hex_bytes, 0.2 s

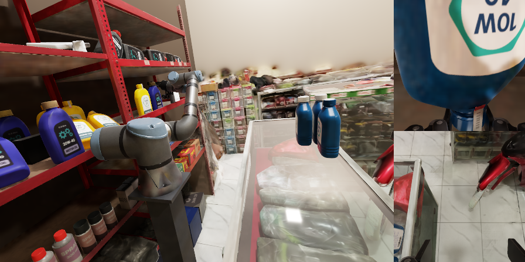R 742 -77 638, 17 88 44, 95 -2 -32, 88. L -362 -26 1445, -88 -25 40, -41 0 -91, 38. Camera 178, -4 27 96, 99 16 0

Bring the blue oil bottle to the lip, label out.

8008008008008008000007A480181C800800800FFF
